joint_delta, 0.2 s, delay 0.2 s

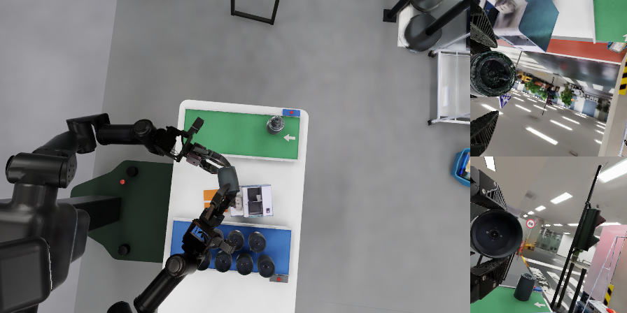R joints -46 -13 64 -79 -112 7 9, 530 238 282, 44 89 9, 33 -7 -94, 69. L joints 12 23 18 -119 141 15 31, 519 275 273, 92 -36 -13, 23 25 94, 94. Camera 542 259 1283, -2 8 -100, 99 11 -1

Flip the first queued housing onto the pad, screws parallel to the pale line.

R483411540393535490387459 L513572549563499571486499
